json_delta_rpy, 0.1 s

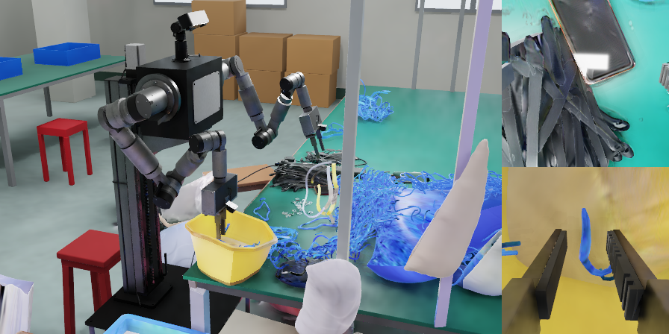R 242 -265 89, 0 0 -100, -6 -100 0, 24. L 400 407 164, 32 1 -95, 3 -100 0, 92. Camera 847 -1682 869, -32 88 -34, 94 34 0

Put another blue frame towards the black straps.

{"right": {"position": {"x": 0.2, "y": 0.2, "z": 2.1}}}
